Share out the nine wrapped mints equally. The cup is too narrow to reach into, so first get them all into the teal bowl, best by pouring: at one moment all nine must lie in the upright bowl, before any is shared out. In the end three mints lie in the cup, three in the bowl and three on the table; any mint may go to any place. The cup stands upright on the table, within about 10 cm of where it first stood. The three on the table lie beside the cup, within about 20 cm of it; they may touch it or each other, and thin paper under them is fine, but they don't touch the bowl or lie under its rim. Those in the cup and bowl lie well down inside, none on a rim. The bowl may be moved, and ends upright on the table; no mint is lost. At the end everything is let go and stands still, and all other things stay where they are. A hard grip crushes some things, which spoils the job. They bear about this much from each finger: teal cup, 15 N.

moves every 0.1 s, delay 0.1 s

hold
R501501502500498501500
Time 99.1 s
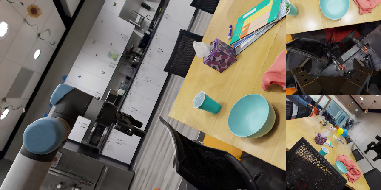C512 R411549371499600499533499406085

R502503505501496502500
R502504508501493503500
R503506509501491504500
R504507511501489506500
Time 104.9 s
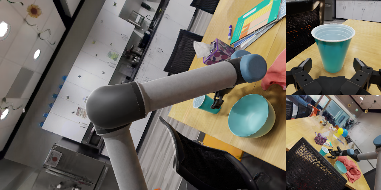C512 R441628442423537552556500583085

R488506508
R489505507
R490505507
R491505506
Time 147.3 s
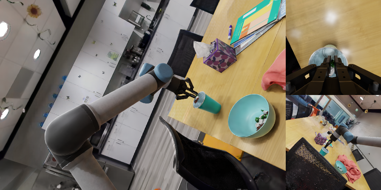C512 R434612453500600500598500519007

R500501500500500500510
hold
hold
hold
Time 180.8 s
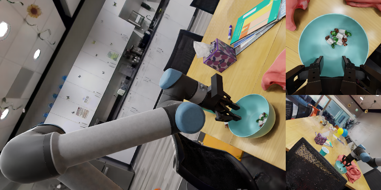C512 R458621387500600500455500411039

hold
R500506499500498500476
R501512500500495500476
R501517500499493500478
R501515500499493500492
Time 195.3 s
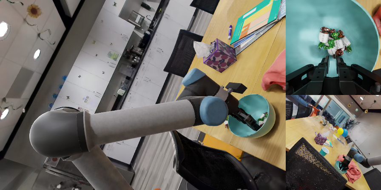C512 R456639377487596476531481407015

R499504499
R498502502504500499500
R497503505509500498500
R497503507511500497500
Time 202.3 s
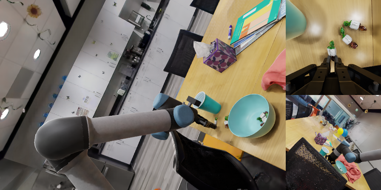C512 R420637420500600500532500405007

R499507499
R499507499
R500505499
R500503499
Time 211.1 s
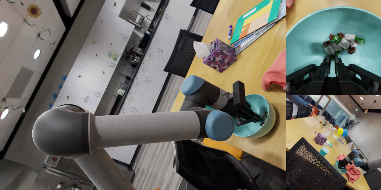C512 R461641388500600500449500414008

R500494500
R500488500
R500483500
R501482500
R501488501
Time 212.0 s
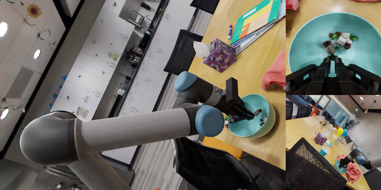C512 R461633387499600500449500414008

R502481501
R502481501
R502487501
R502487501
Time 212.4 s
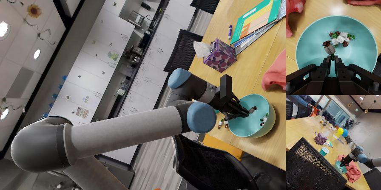C512 R461627387499600500449500414008

R502486501
R502482501
R502488501
R502493501
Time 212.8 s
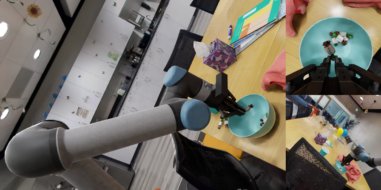C512 R461623387499600500449500414008

R502498501
R502498501
R502499501
hold
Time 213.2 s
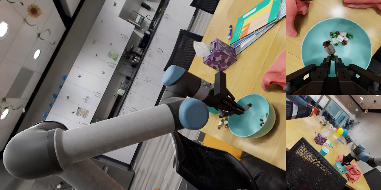C512 R461622387500600500449500414008

hold
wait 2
R498496514
R491488551
R474477599
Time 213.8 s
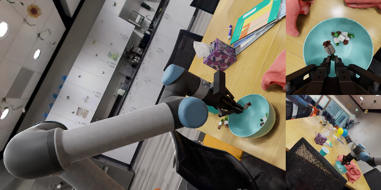C512 R461621391500600500448500414008

R450468633
R459478592
R447477587
R439477580
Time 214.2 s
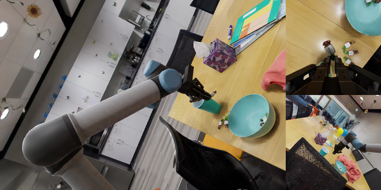C512 R446611428500600500448501414008

R434476582
R465491536
R490500509
R499502500
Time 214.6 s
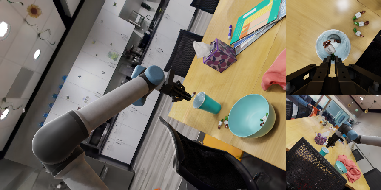C512 R429604450500600501449501414008

R499502499
R499502499
R499502500
hold
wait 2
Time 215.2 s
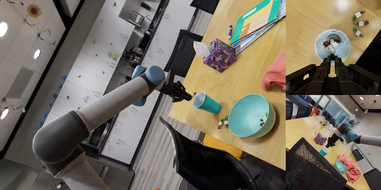C512 R429605450500600500449500414008

hold
R500506500
R501512500
R501517500
R501517500
R501516500
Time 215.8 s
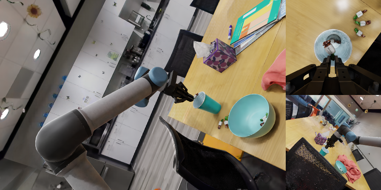C512 R429609450500600500449500414008

R501516500
R501516499
R501517499
R501516499
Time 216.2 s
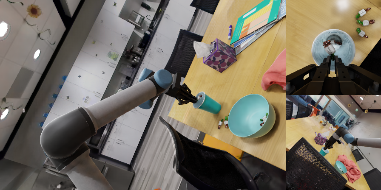C512 R429614450500600500449500414008

R501514499
R500512499
R500508499
R501504499
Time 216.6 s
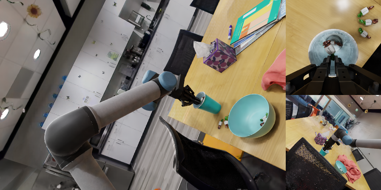C512 R429619450500600500449500414008

R501501499500500500514
R501501499500500500509
R501501499500500500509
hold
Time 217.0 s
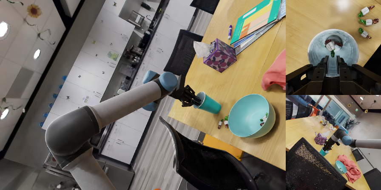C512 R429619450500600500449500414017

hold
hold
hold
hold
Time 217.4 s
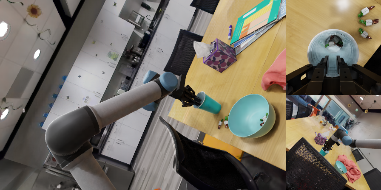C512 R429619450500600500449500414017

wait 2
R500494500
R500488500
R500483500
R500487501
R500486501500498500522
R501483502500496500522
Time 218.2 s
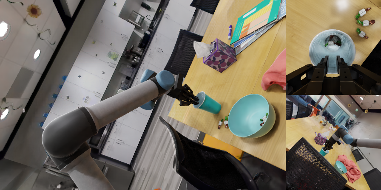C512 R429616449500600500449500414018

R501481502500495500520
R501481502501495499509
R500481501501495499500
R500485501501496499500
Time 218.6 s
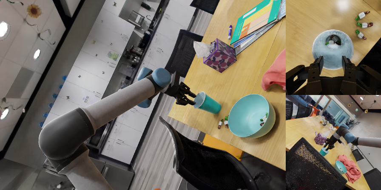C512 R429611449500600500454499411039

R500491501
R500496501
R500496501
R500496501
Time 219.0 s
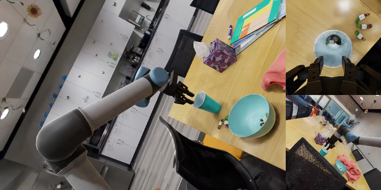C512 R429609449500600500456500410039

R500496502
R500497501
R500498501
hold
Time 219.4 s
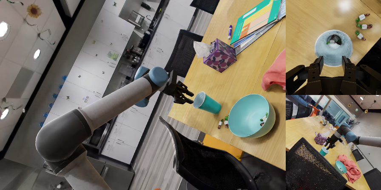C512 R429608450500600500456500410039

hold
hold
R507502492
R527507469
R550514437
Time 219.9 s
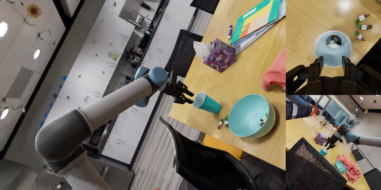C512 R431608448500600500456500410039

R565520407
R564523389
R553523382
R537521388
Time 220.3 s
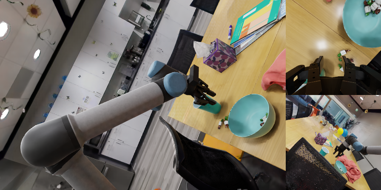C512 R453615415500600500456500410039

R521516408
R510510441
R504504473
R501502493
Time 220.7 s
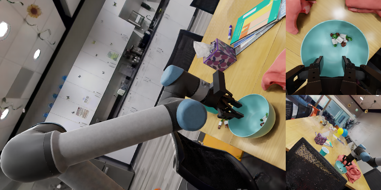C512 R461621385500600500456500410039

hold
hold
hold
R501507499500499501477
R501512499500499500477
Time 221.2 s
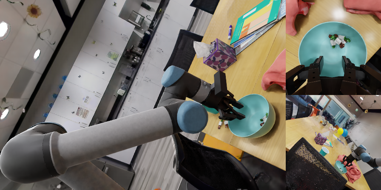C512 R461621385500600500457500410038

R502517499500498500478
R502517499500498500492
R501514500
R500514499
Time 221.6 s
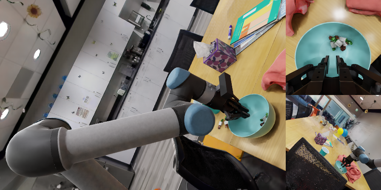C512 R462626384500600500459500409016

R501515499500499500500
R501518499500498500500
R501518499
R500515499500498501500
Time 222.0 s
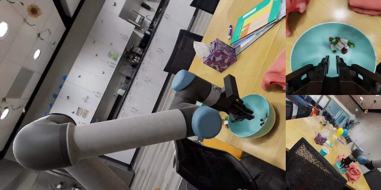C512 R463631384501600500460501408016

R500513499
R500511499
R500511500
R499510499
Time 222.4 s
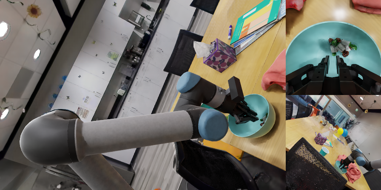C512 R463635384500600500462500408016

R499509499
R499509499
R500509500
R499510500
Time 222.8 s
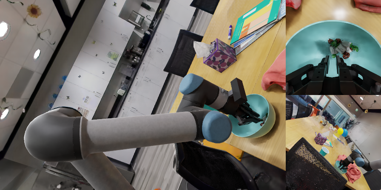C512 R463638384500600500462500408016

R499509500
R499509500
R500506500
R499504500
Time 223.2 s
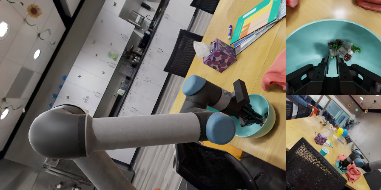C512 R463641384500600500462500408016

R499502500
R499502500
R500502500500501500485
R500502500500501500485
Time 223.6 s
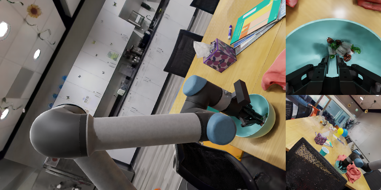C512 R463641384500600500462500408015

R500501500500500500486
R499501500499500500491
R499501500499500500491
R499501500500500500491
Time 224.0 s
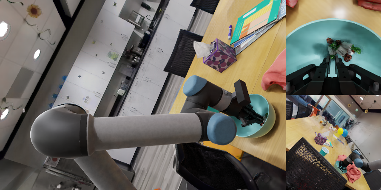C512 R463641384500600500461500408010

hold
hold
hold
hold
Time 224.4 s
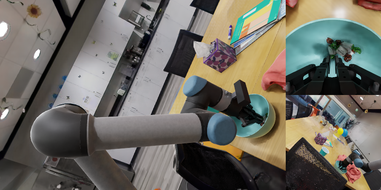C512 R463641384500600500461501408010

R496496503
R493492506
R491488508
R492488508
R495491506
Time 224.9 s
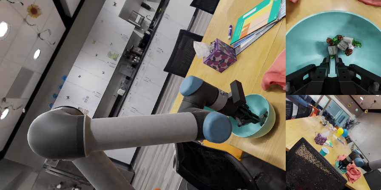C512 R460639386500600500461500408010

R498489504
R500485502
R501481502
R501481501
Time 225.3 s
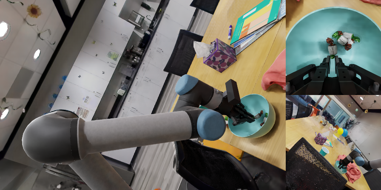C512 R459635387500600500461500408010

R502481502
R502480502
R502480502
R501480501
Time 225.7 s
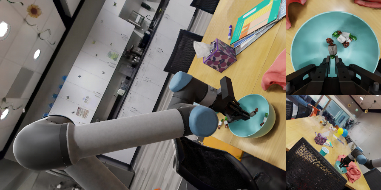C512 R459629387500600500461500408010

R502481501
R502480501
R502484502
R502490502
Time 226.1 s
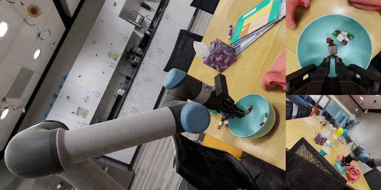C512 R459624387500600500461500408010

R502496502
R502497501
R502497501
R502497501
R501498501
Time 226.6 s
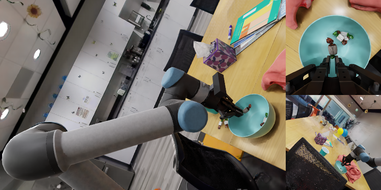C512 R459622387500600500461500408010

hold
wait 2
R499496514
R493488551
R478476598
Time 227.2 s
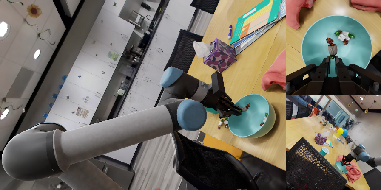C512 R459621391500600500461500408010

R455468632
R462478591
R449478587
R442478580
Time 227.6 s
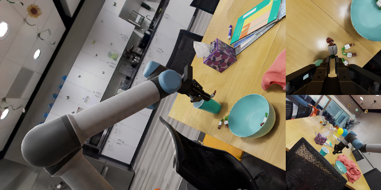C512 R446611428500600501461501408010

R438477581
R468492535
R491500508
R499503499
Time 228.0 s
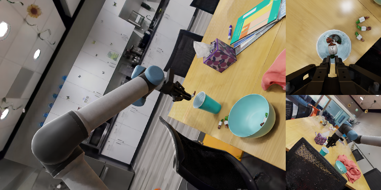C512 R429604450501600501461501408010

R500503499
R500503499
R500503499
R500502499
hold
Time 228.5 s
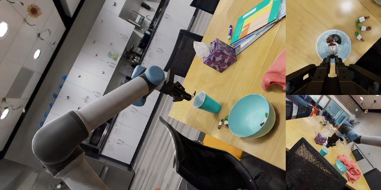C512 R429605449500600500461501408010

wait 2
R500507499
R500513499
R500517499
R501516500
R501515500
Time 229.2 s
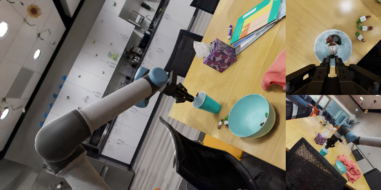C512 R429609449500600500461500408010

R501515500
R501516499
R501517499
R501516499
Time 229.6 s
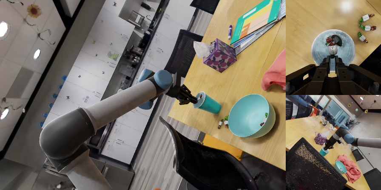C512 R429614449500600500461500408010

R501513500
R501511500
R501506500
R500503499
